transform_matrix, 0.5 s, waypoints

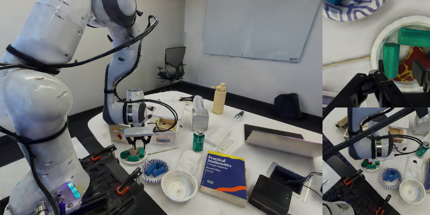R 377 113 64, 0 0 -100, -77 64 0, 47. Camera -16 -470 649, 63 65 -44, 71 -70 -2
matrix: -0.638 -0.770 -0.003 0.377 -0.770 0.638 0.003 0.113 0.000 0.004 -1.000 0.064; gripper: 0.047

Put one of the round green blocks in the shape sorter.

matrix: -0.649 -0.761 0.000 0.384 -0.761 0.649 0.000 0.116 0.000 0.000 -1.000 0.034; gripper: 0.046
